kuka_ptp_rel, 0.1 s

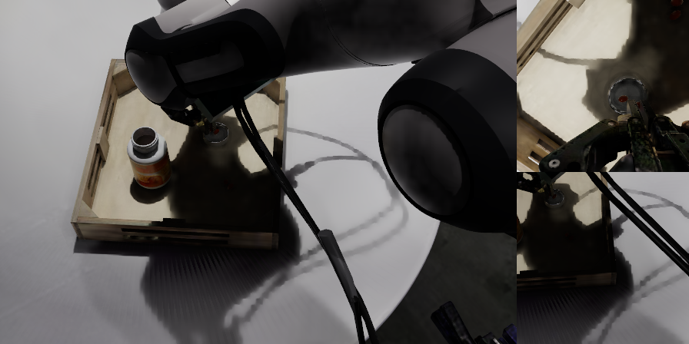R joints -4 47 8 -88 -7 132 0, 708 23 32, 0 0 -100, -11 99 0, 8. Camera 160 278 806, 47 -30 -83, -54 -84 0

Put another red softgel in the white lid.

GRIP(0.5)
